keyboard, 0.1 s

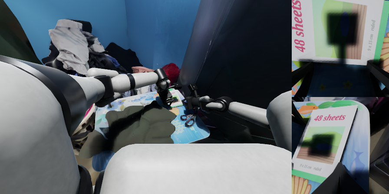R 250 520 444, -42 66 62, 89 18 42, 0. L 143 522 456, 34 94 10, 28 0 -96, 80. Base. Camera 539, 0 73 68, 100 -1 0

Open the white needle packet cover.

R> r4 k1 e1 j3
